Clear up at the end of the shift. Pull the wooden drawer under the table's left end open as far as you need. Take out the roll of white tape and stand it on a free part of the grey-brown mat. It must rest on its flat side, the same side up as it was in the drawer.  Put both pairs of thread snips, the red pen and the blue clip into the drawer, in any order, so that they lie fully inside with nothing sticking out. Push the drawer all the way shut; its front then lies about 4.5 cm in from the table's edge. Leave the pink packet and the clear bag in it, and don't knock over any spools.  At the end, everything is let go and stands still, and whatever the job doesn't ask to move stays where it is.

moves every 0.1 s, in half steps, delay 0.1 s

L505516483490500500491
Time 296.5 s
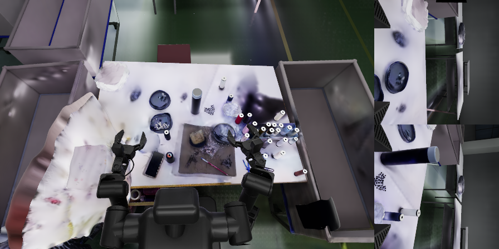C567 R565753359469526591595501532108e564783237 L423760353509528596600500490108e418788226

L511530469481498502491
L515532460477498503480
L519536457474498503484
L518536455481500502477
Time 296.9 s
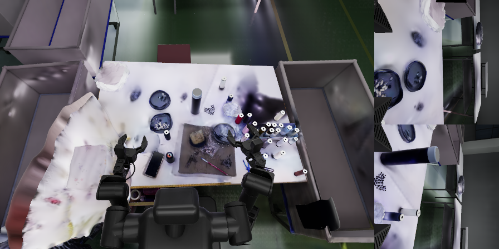C567 R565753359469526591595501532108e564783237 L426769346507544590600500492091e417788228

L511518471483500501484e419482513
L502528468476496501490e389474537
L493532455468494502486e377466541
L492540432461492503489e358452523
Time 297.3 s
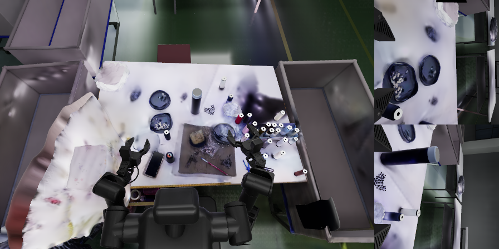C567 R565753359469526591595501532108e564783237 L431774342508551585600500490074e410786229

L492546415456492502483e343436504
L488556400448490502488e337424493
L486572392443490502485e348416485
L486584389441490503489e371418482
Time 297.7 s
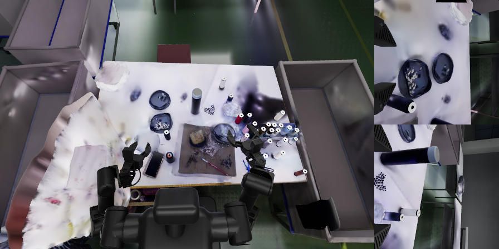C567 R565753359469526591595501532108e564783237 L433779332507565576600499493056e393779229

L492578402451494506487e405430483
L504556428467498503491
L509540437474498503490
L507538438476498501493e441438493
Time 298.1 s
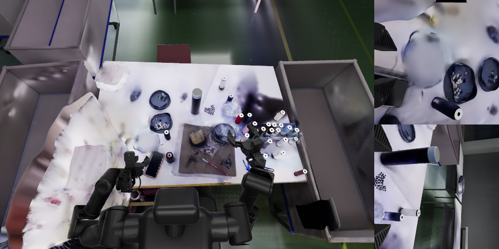C567 R565753359469526591595501532108e564783237 L432791316502584555600499498043e376767226

L508536435476500501492
L506536434476500501495
L504534433477498500495e465450492
L501532433478498502500e467450490
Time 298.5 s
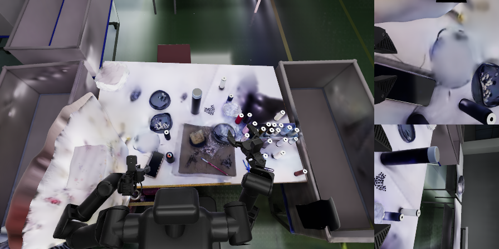C567 R565753359469526591595501532108e564783237 L433798303501591540600499499036e368757224

L502530432478500502500
L502528432479500499500
L500528432479498499500e477456487
L496526434480496500500e472446494
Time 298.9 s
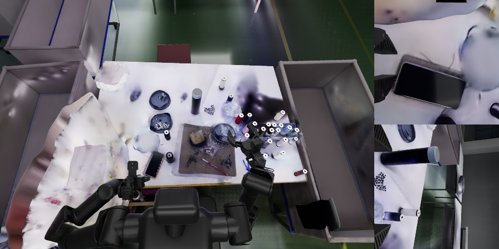C567 R565753359469526591595501532108e564783237 L433804290501597526600498501034e364750221

L497526431481498502500
L500526432480498500500
L500524439482498499500e486464496
L500520449484498500500e481454505
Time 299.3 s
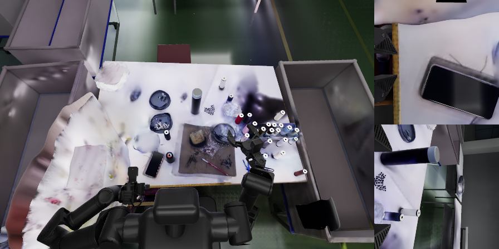C567 R565753359469526591595501532108e564783237 L433809277501599513600499503034e361744219

L498516456486500501500
L500508474492500499500
L500508480494498499500e487470510
L498508478494498499500e485464517
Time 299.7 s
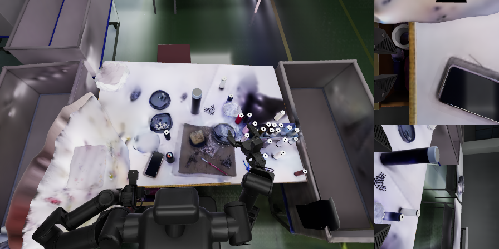C567 R565753359469526591595501532108e564783237 L433811271501600507600499504034e359738219

L499508476493500501500
L501506482
L500506484496500501500
L501506482494500499500e493480513
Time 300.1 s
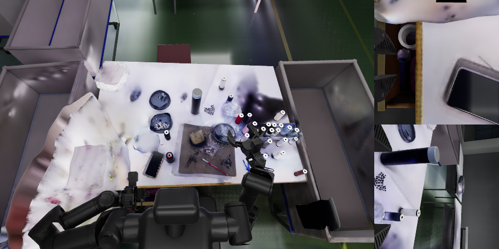C567 R565753359469526591595501532108e564783237 L433813267500600503600499505034e357734221

L499506483e491476515
L499504486496500501500
L500502490
L502500496
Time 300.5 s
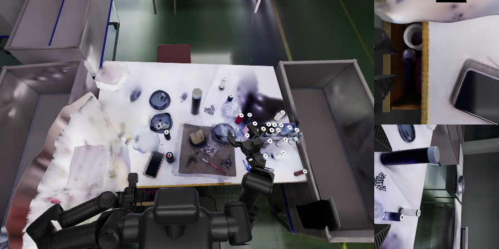C567 R565753359469526591595501532108e564783237 L432814265500600500600500505034e356731223

hold
hold
hold
hold
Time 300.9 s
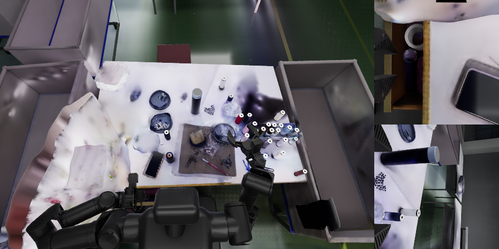C567 R565753359469526591595501532108e564783237 L433814265500600500600500505034e356729225

L500522500
L500546500
L496562495
L495568494
L492572493e522448666
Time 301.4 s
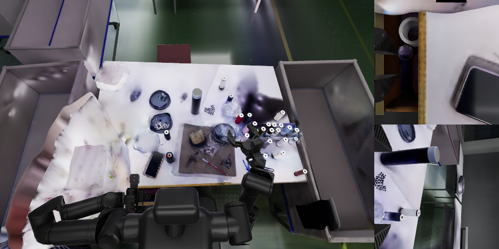C567 R565753359469526591595501532108e564783237 L431824264499600500600501504034e355728232

L511570504e521418728
L485570494e518394743
L480576475e524410728
L478558453e520418700
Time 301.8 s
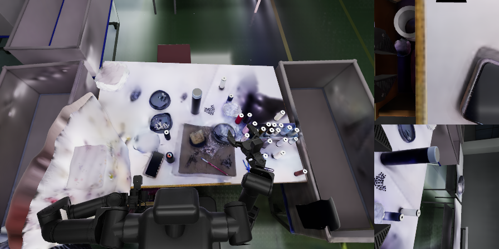C567 R565753359469526591595501532108e564783237 L436833264503600500600497504034e357734233

L481540441e519426679
L484526428e518436659
L487516416e516450640
L492510425e517454634
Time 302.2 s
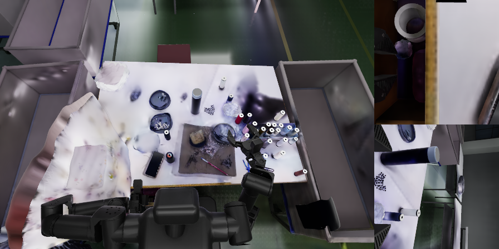C567 R565753359469526591595501532108e564783237 L434837258501600502600499505034e357733239

L491506443e519460628
L479500473498502507500e517458619
L458494498498502514500e514452598
L436492515499502521500e507450563
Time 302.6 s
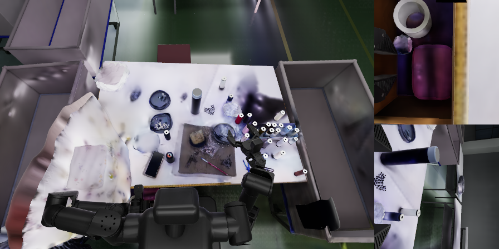C567 R565753359469526591595501532108e564783237 L435837253501600500600499505034e357730248

L443492525499502518500e501464524
L470492524500500510500
L486496514
L487498510501500504500
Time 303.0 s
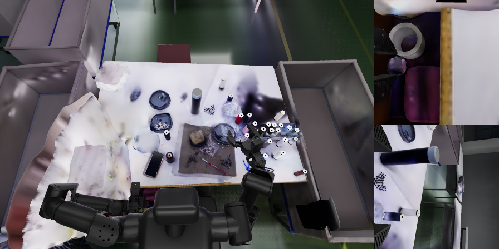C567 R565753359469526591595501532108e564783237 L427836256491600499599509505034e358724254

L486498508499502506500
L486498511499500506500
L486498511502500506500
L487498513502502506500
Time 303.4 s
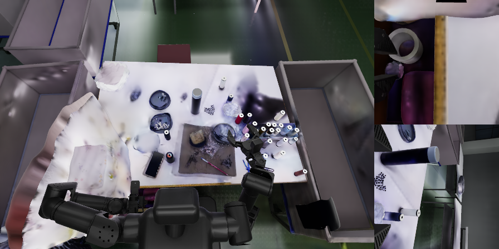C567 R565753359469526591595501532108e564783237 L424835258488599499599512505034e358723254

L487498510499500506500
L489498511
L493498508
L497500502
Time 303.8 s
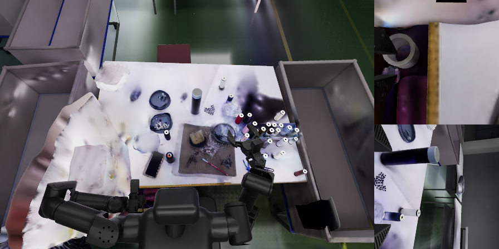C567 R565753359469526591595501532108e564783237 L423835260485599499599515505034e358723255

hold
hold
L493510501500500503500
L488518501501500507500
L490522503499502508500
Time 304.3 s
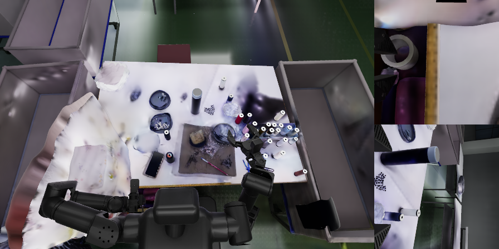C567 R565753359469526591595501532108e564783237 L421837260483599500598517505034e359724256

L492524499498502507500e507526509
L493526501e502526496
L496528498
L500526500
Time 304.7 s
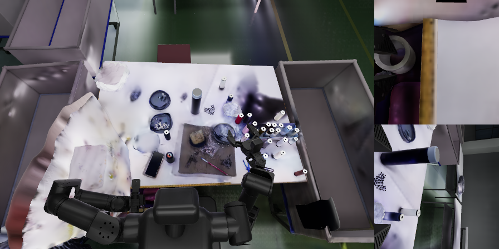C567 R565753359469526591595501532108e564783237 L420842260480598499598520504034e360728259

L498526501
L497516500
L497506500
L500502500500500500466
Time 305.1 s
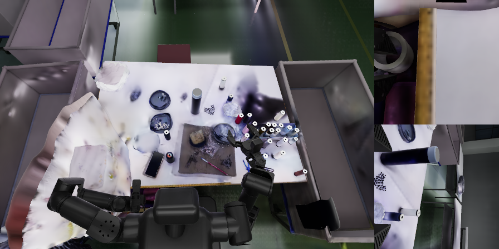C567 R565753359469526591595501532108e564783237 L420845260480598499598520504034e362729261

L500502500500500500466
L500502500500500500475
L500500500500500500488
L500500500500500500488
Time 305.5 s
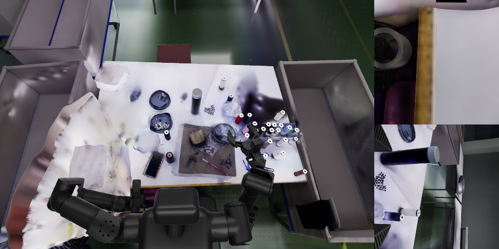C567 R565753359469526591595501532108e564783237 L420845260480598499598520504013e361729260

L500500500500500500488
L503484500
L507466499
L516452500
L520446502
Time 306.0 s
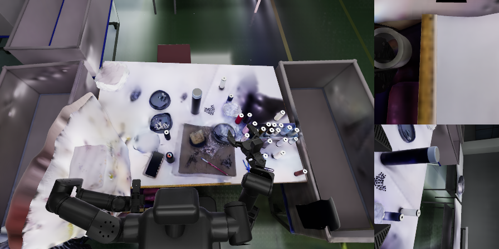C567 R565753359469526591595501532108e564783237 L421840260479598499598521504013e360728259

L532446505501500494490e491490479
L543448509501500492490e495494491
L544446511503502490490
L543442512503504490490
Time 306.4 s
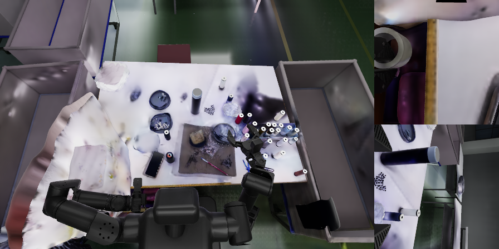C567 R565753359469526591595501532108e564783237 L427829261483599499599517504013e359725255

L534440511501504489490
L530436515503504485490
L527434515503504485490
L528434516503506485490
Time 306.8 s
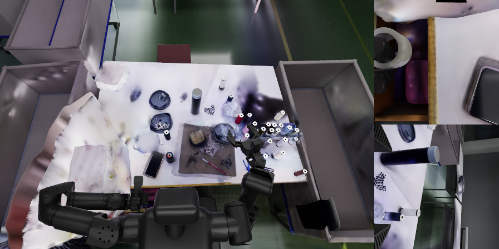C567 R565753359469526591595501532108e564783237 L433817261492600498600508501013e356722247

L525434519504506486490
L523434520504504486490
L517458515504502492490
L506484513
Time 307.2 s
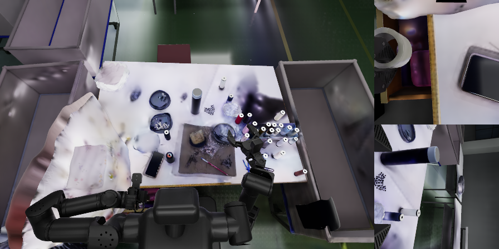C567 R565753359469526591595501532108e564783237 L437806264500600499600500498013e354722237

L501496502
hold
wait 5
L519496511
L535494518
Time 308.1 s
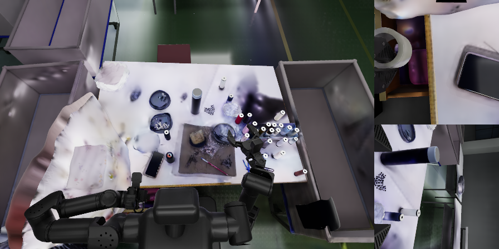C567 R565753359469526591595501532108e564783237 L439805265501600500600499499013e356720243

L550492522
L557492524500504500490
L562494527502508499490
L562496530500506497490
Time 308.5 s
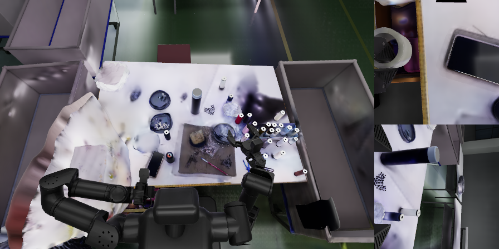C567 R565753359469526591595501532108e564783237 L450804270501600500600499496013e364713268

L562498533500504497490
L563500535502506499490
L564500533502506499490
L564500533500506497490
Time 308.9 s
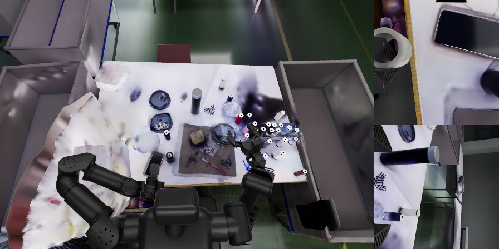C567 R565753359469526591595501532108e564783237 L462803276501600500600499492013e377712285

L564502533500506497490
L563502535500506497490
L564500533500506497490
L564500533500506497490
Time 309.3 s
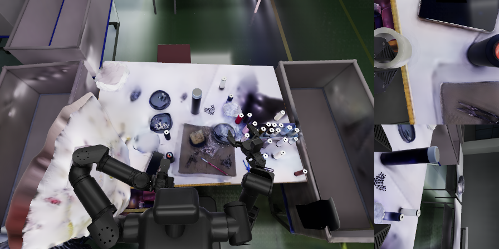C567 R565753359469526591595501532108e564783237 L475803282503600500599497488013e389712295

L566500532499506498490
L563502532499506498490e550524524
L564502533500506497490e546528520
L565502530500504497490
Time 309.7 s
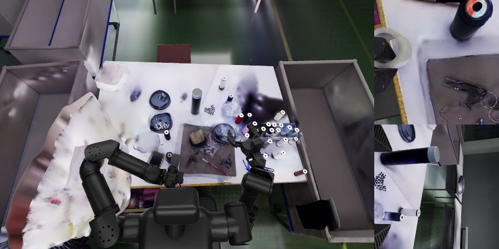C567 R565753359469526591595501532108e564783237 L487803289504600499598496483013e400714300

L565500530499504498490
L563500532499506498490
L564502533500506497490e547526511
L563502532500506497490e546534510
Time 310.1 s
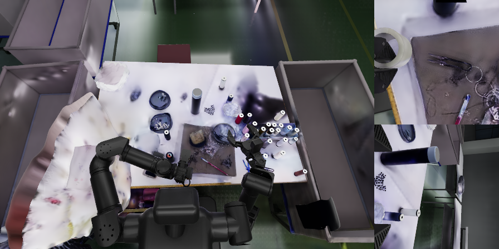C567 R565753359469526591595501532108e564783237 L500803295505600500597495478013e411717304

L564502529
L564500533499504498490
L563500532499506498490
L563502532499506498490e551530503
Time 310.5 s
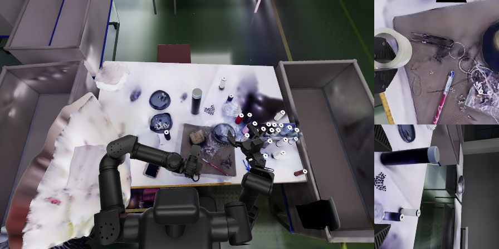C567 R565753359469526591595501532108e564783237 L513803301506600499596494474013e421721305

L561504529499504498490e547538498
L553506522498502497490
L536504517
L527510515
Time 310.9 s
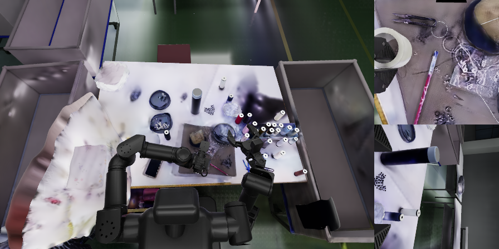C567 R565753359469526591595501532108e564783237 L522804306507600499595493471013e429725305

L525516509499502498490
L521518507e518528494
L512514506e511530494
L512512499
